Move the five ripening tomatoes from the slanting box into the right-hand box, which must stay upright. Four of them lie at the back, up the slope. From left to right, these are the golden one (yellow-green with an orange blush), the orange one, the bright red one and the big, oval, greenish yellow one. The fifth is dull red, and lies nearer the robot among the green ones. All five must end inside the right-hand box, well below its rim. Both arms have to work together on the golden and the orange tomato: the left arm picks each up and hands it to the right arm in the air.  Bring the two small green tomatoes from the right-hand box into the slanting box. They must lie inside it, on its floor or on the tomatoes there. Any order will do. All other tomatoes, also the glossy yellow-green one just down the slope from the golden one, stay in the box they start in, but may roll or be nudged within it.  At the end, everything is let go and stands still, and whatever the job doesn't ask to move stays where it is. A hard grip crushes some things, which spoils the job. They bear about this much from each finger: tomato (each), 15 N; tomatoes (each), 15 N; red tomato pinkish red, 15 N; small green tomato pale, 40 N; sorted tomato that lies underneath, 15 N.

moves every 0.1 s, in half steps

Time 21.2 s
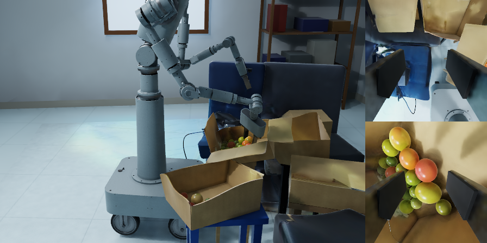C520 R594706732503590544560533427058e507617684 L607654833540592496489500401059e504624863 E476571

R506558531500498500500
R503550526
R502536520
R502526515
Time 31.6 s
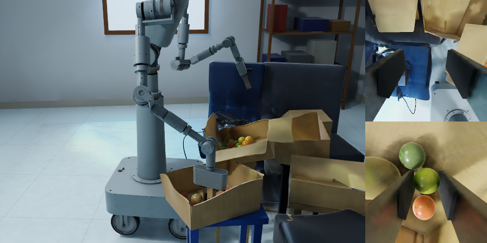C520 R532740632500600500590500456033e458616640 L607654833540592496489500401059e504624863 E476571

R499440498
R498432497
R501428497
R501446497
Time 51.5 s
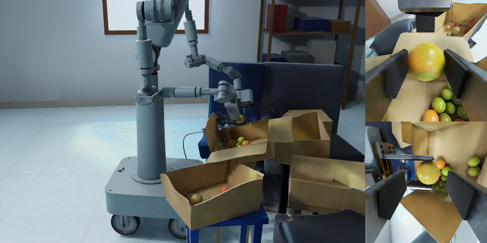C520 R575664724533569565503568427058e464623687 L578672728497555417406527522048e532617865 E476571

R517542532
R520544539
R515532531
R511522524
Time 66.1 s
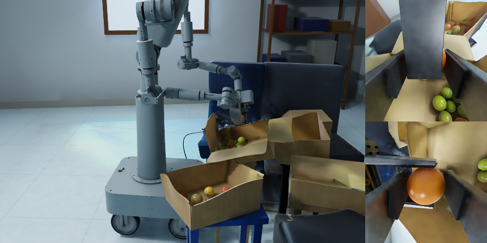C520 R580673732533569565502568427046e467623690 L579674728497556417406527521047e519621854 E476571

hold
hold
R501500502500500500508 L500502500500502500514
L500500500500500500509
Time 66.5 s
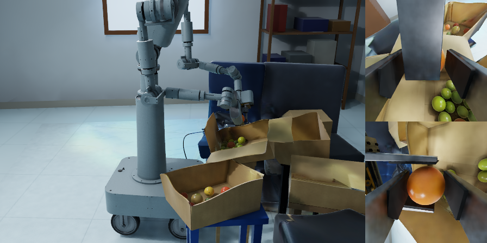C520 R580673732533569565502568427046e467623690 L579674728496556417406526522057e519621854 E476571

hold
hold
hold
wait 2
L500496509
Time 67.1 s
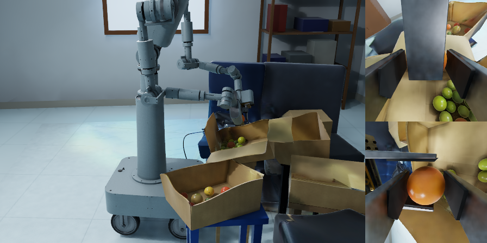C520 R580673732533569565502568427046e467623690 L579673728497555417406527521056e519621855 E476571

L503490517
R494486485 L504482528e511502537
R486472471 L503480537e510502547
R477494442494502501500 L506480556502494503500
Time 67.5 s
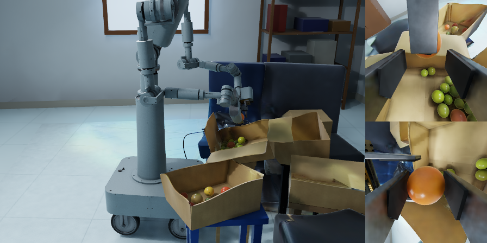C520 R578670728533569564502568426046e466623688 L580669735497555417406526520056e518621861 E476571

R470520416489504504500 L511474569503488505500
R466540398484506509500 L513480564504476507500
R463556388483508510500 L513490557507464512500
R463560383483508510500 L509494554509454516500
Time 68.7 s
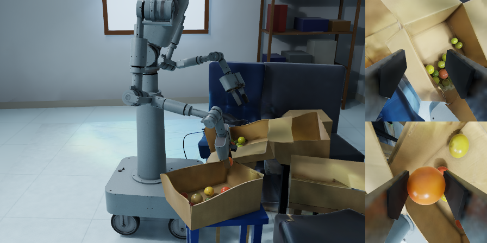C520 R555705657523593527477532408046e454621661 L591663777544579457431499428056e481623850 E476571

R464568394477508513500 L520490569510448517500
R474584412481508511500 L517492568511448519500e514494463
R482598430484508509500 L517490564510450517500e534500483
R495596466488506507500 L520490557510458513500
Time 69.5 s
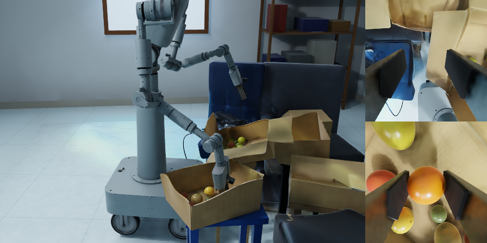C520 R551739640515598508468512406046e465622660 L595661800540591494485500401056e490621840 E476571

R506526503 L508496518502488503500
R503514501 L503498510501494502500e522506520
R503504501 Le518508524
hold
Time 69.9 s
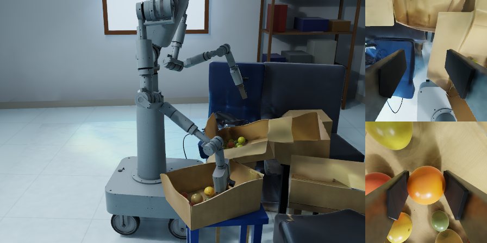C520 R552741640515598508468512406046e467622660 L596661802539592496489500401056e493622842 E476571

hold
hold
hold
hold
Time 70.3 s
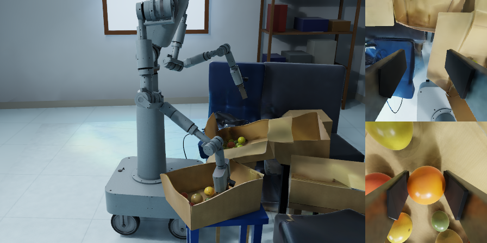C520 R552741640515598508468512406046e467622660 L596661802539592496489500401056e493622842 E476571

R500500500500500500514
R500500500500500500509
hold
hold
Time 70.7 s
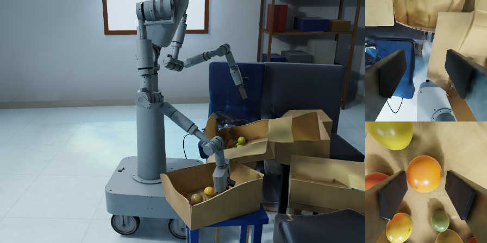C520 R552741640515598508468513406055e467622660 L596661802539592496489500401056e493622842 E476571

hold
hold
hold
R497478499
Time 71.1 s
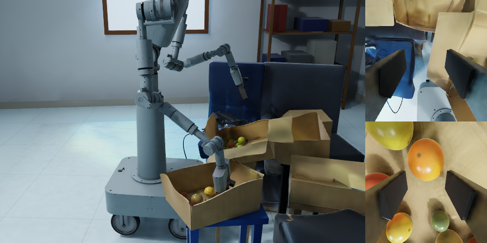C520 R552741640516598508468513406055e466622660 L596661802539592496489500401056e493622842 E476571

R494458497
R487432493497500504500
R479410491495500507500
R441436496492500514500
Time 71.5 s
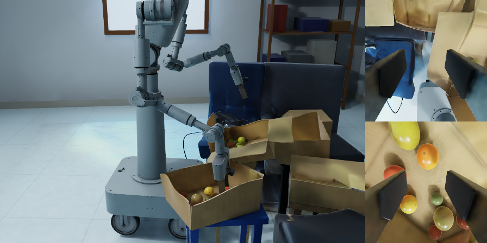C520 R548726639511599506467509406055e459622660 L596661802539592496489500401056e493622842 E476571

R401466502490500519500
R414502506492500518500
R447528504493500513500
R477532504
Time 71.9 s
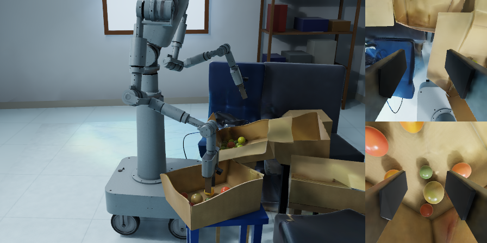C520 R532727640500600500467500406055e452621661 L596661802539592496489500401056e493622842 E476571

R494528501
R500516500
hold
hold
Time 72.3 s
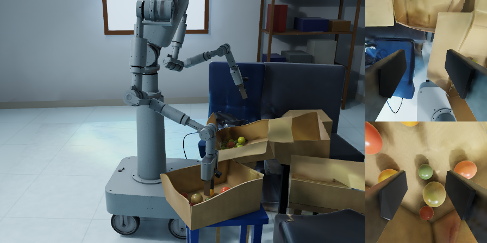C520 R532730640499600500466500406055e453621661 L596661802539592496489500401056e493622842 E476571

hold
hold
R498522501500500500485
R499546503500500500485
R499554503500500500495
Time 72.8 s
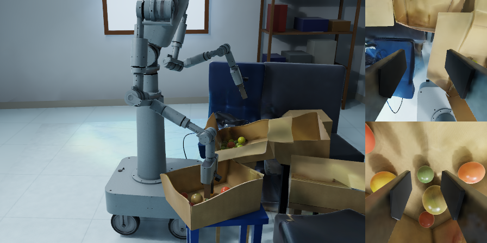C520 R532735640499600500466500406042e455621661 L596661802539592496489500401056e493622842 E476571

R501556502
R501544502
R501530502
R500516500
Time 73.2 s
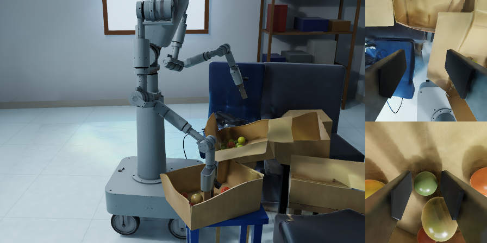C520 R532745640500600500466500406041e459622662 L596661802539592496489500401056e493622842 E476571

hold
hold
hold
R500500500500500500495
R500502500500500500495
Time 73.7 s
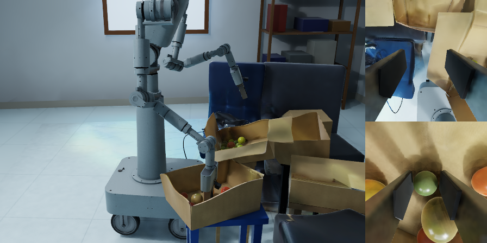C520 R532745640499600500466500406037e460622662 L596661802539592496489500401056e493622842 E476571

R500502500500500500495
R502500499500500500495
R500500500500500500495
R500500500500500500495
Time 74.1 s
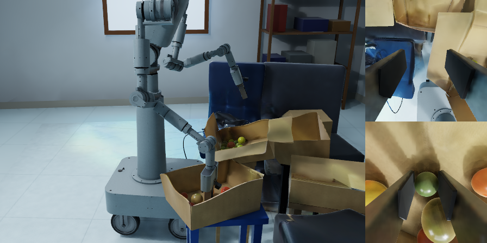C520 R532745640500600500466500406032e460622662 L596661802539592496489500401056e493622842 E476571

hold
hold
R500482500
R500466500500500500508
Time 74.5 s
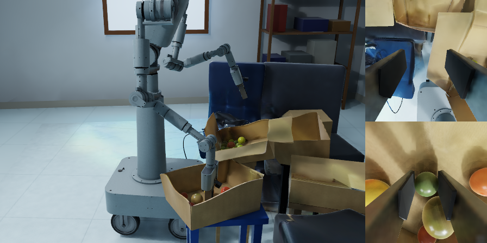C520 R532743640500600500467500406031e459622662 L596661802539592496489500401056e493622842 E476571

R502450499
R500438500
R503430498
R501428497
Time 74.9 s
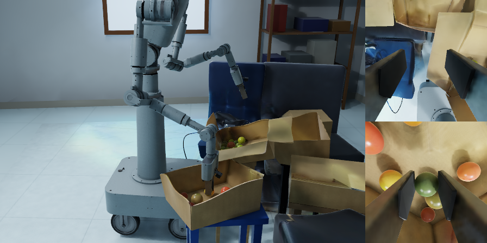C520 R532731641499600500467500406031e454621661 L596661802539592496489500401056e493622842 E476571

R501446497
R501466497
R500484500
hold
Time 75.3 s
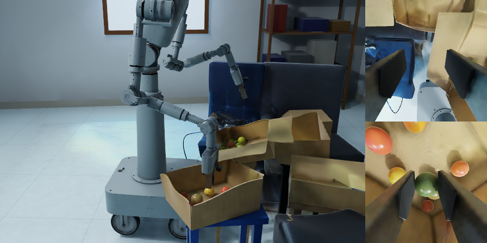C520 R533723641500600500467500406031e450620661 L596661802539592496489500401056e493622842 E476571

hold
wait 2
R500478500499498498500
R501456502501496497500
R511422519499492494500
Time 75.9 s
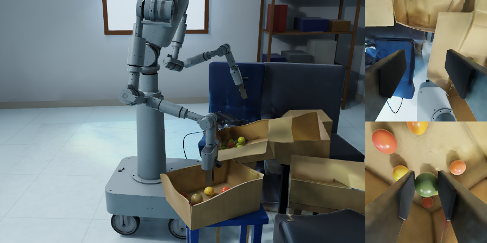C520 R533715641501600500469500405031e449620660 L596661802539592496489500401056e493622842 E476571

R522398536498488492500
R541412569498486492500
R553436596497486490500
R562462615499486489500
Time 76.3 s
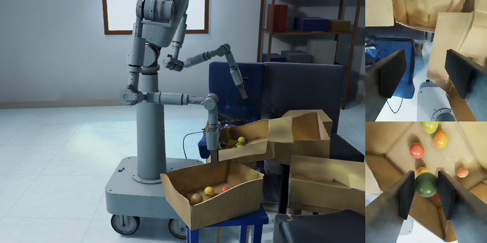C520 R541699658507600499478500402031e448621665 L596661802539592496489500401056e493622842 E476571

R564484620498486492500
R566494623499486494500
R570496626500488491500
R565498624500488491500
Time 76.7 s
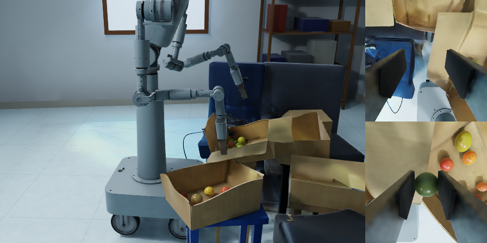C520 R553698680512599498487500401031e456623675 L596661802539592496488500401056e493622842 E476571

R566498626499488494500
R565498622499488494500
R566498626501488493500
R566496626501488493500
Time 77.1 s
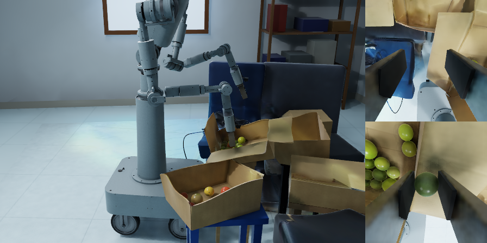C520 R568698709518598498496499400031e469623690 L596661802539592496488500401056e493622842 E476571

R565498624499488494500
R566500623498488492500
R567500625498486492500
R565510620498486492500
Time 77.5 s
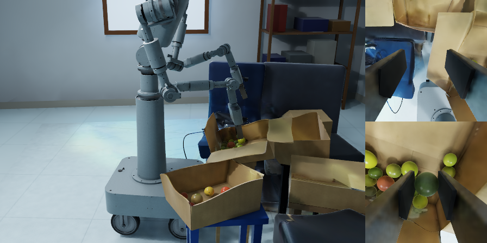C520 R583699735524597499506497400031e483620702 L596661802539592496488500401056e493622842 E476571

R565524617498486492500e584478531
R553552574499488494500e575484506
R534582524498492497500
R524572505
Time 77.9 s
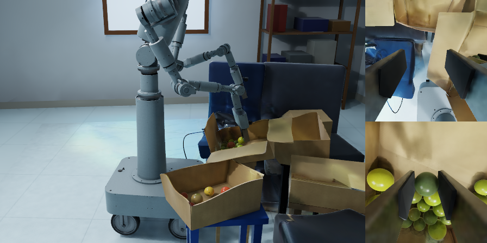C520 R593712749528596499513496401031e496617706 L596661802539592496489500401056e493622842 E476571

R513558499
R513540499
R509528500e528494489
R505512502e517498486
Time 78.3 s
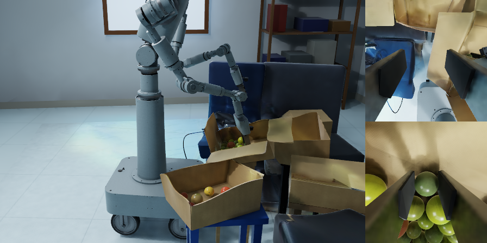C520 R595719750528596500513496401031e502615706 L596661802539592496489500401056e493622842 E476571

hold
hold
hold
R502500499500500500514
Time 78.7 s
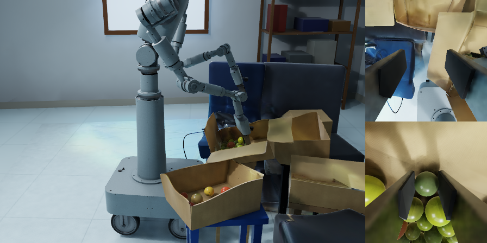C520 R595720750528596500513496401036e503615705 L596661802539592496489500401056e493622842 E476571

R501500497500500500509
hold
hold
hold
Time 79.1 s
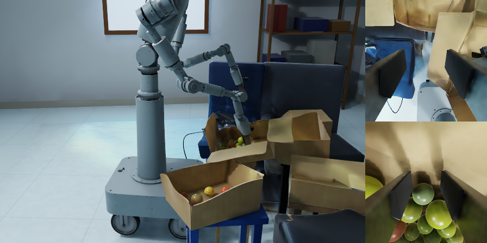C520 R595720749528596500513496401041e503615705 L596661802539592496489500401056e493622842 E476571

hold
hold
R493478499
R487456501
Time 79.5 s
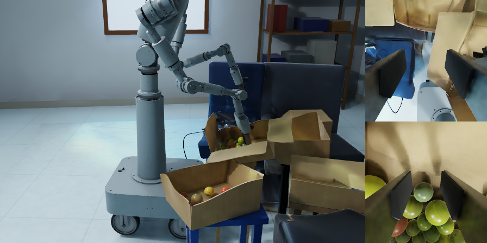C520 R595716749528596500513496401041e500616704 L596661802539592496489500401056e493622842 E476571

R471430505511496499500
R453414506521494500500
R419448510537492498500e393538426
R382494517550488500500e367534409
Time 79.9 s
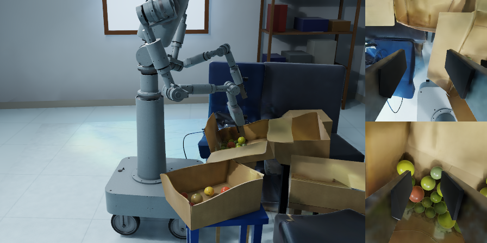C520 R581703753529593523519518404041e484622695 L596661803540592496489500401056e493622842 E476571

R401522516540490503500
R433542514529494502500
R476536514514496501500
R499528510
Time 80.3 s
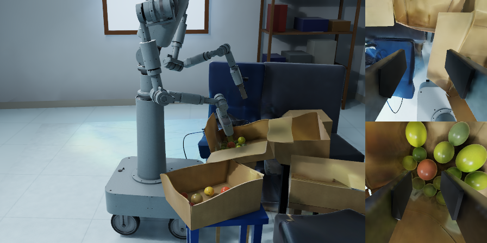C520 R569711755525588540523535409041e472624686 L596661802539592496489500401056e493622842 E476571

R506514506
R501504502
R500500500
hold
hold
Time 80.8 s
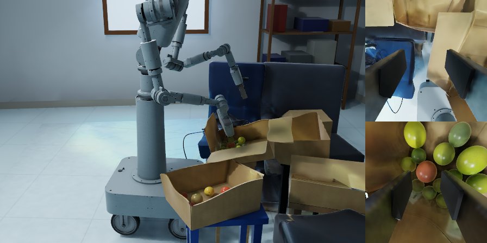C520 R570712756526588540523535409041e473624687 L596661802539592496489500401056e493622842 E476571

R504514507500500500512
R508528514502500499512
R507532517
R509534516
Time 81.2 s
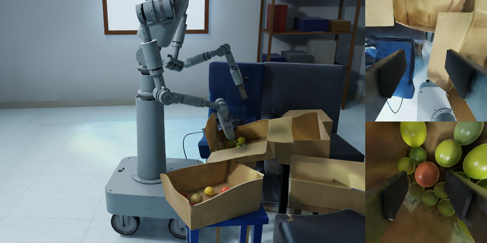C520 R571717759526588541523535409052e475624689 L596661802539592496489500401056e493622842 E476571

R510526513
R506520510
R506518510
R505518509
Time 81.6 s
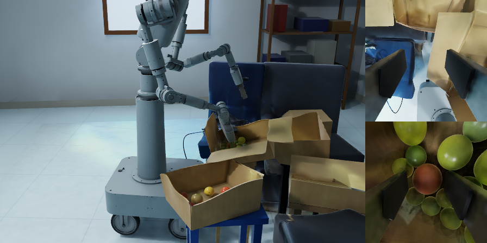C520 R573722761526588541523535409052e479624691 L596661802539592496489500401056e493622842 E476571

R505518509
R507516508
R503508505
hold
